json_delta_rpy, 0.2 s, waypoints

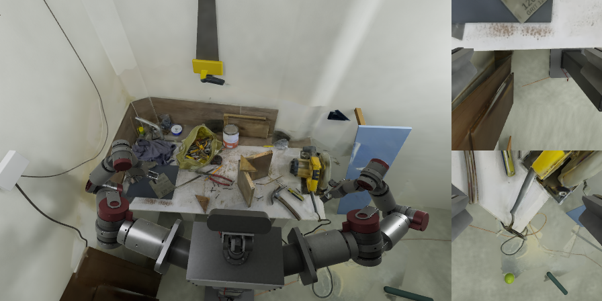R 317 -461 296, 30 2 -95, 62 -76 18, 82. L 321 461 300, 2 -1 -100, -3 -100 1, 82. Camera -183 17 1441, 53 4 -85, 6 -100 -1

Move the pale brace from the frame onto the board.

{"right": {"position": {"x": 1.4, "y": 5.5, "z": 2.7}}, "left": {"position": {"x": 0.0, "y": -0.4, "z": 0.0}}}
